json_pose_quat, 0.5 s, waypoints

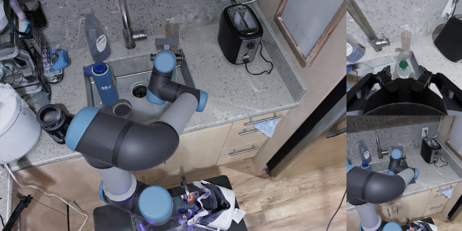R 586 -213 324, 67 -22 -71, -31 -95 0, 85. Camera -204 -2 1251, 47 -14 -87, -28 -96 0
{"arm": {"position": [0.586, -0.213, 0.324], "rotation": [0.060, 0.913, -0.144, 0.376], "gripper": 0.085}}

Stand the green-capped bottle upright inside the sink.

{"done": true}
